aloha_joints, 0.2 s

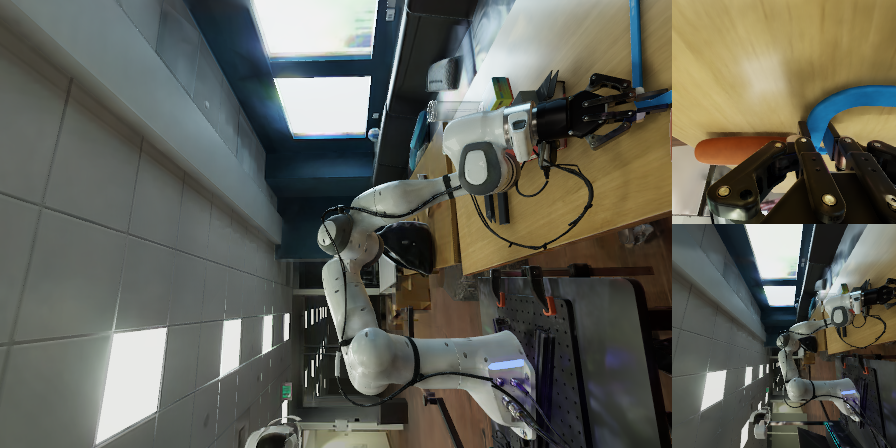R joints 29 73 -45 -117 24 167 79, 478 -321 16, -12 -60 -79, 99 -14 -4, 20. Camera 193 -828 516, 18 98 4, 0 4 -100
[0.505, 1.274, -0.781, -2.037, 0.421, 2.920, 1.376, 0.22]

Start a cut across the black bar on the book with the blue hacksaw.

[0.505, 1.274, -0.781, -2.037, 0.421, 2.920, 1.376, 0.47]
